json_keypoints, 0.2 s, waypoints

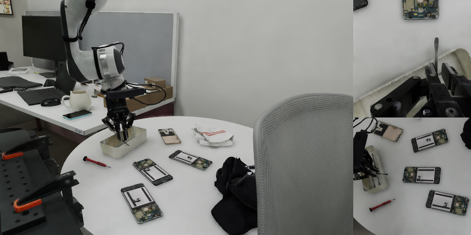R 487 228 62, -3 -39 -92, -100 4 1, 15. Camera 110 -545 465, 59 72 -35, 78 -62 4
{"arm": {"points": [490.2, 275.2, 171.8, 504.4, 227.3, 61.4, 469.4, 228.8, 61.8]}}

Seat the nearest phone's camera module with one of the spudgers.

{"arm": {"points": [489.2, 275.5, 170.6, 504.2, 229.2, 59.5, 468.5, 231.3, 59.5]}}
